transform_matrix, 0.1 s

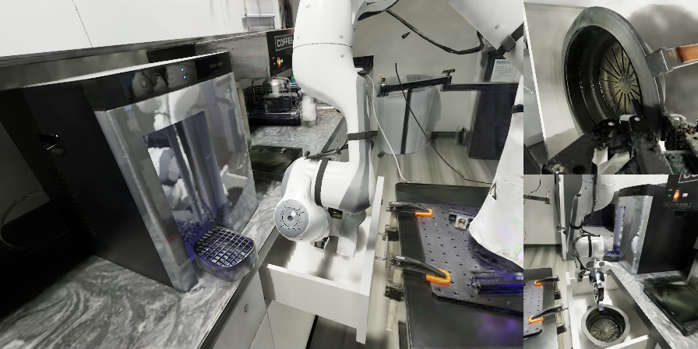R 375 -85 100, -10 -75 -65, 8 65 -76, 15. Camera 278 533 626, 38 -80 -46, -92 -36 -14
matrix: -0.992 0.085 -0.095 0.375 0.127 0.646 -0.753 -0.085 -0.002 -0.759 -0.652 0.100; gripper: 0.015

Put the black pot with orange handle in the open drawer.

matrix: -0.993 0.075 -0.086 0.375 0.114 0.637 -0.763 -0.087 -0.002 -0.767 -0.641 0.090; gripper: 0.000
